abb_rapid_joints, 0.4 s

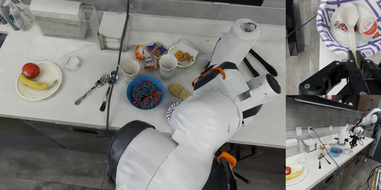R joints -19 30 -23 -105 34 115 35, 488 -316 61, 3 39 -92, 100 -9 -1, 10. Camera 162 -67 915, 45 1 -89, 2 -100 0
MoveAbsJ [-18.9,30.3,-23.4,-105.2,33.6,115.0,34.5], vmax, fine, tool0;
g_MoveTo 9.8;

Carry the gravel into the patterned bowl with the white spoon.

MoveAbsJ [-19.2,30.5,-23.2,-105.1,33.8,115.0,33.9], vmax, fine, tool0;
g_MoveTo 0.0;
